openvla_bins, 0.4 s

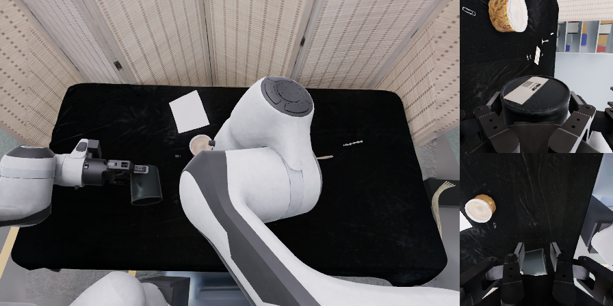R -42 53 578, -34 38 86, 1 92 -40, 36. L -256 67 739, 94 10 33, 35 -41 -84, 80. Camera 861, -1 -41 -91

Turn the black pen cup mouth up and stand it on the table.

92 127 130 128 118 132 107 128 128 128 49 117 102 120
